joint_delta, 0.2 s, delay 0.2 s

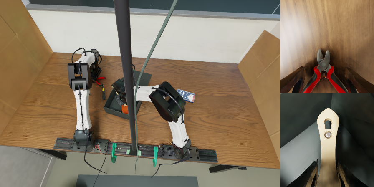R joints 53 115 74 -19 9 10, 309 111 44, 41 29 -87, 62 -78 3, 27. L joints 7 142 120 -64 -10 -72, 483 349 15, 3 20 -98, 99 -17 -1, 52. Camera -183 -36 847, 56 3 -83, 8 -100 1

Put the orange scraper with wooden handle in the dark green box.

R464606658345445451473 L502491486502497492499
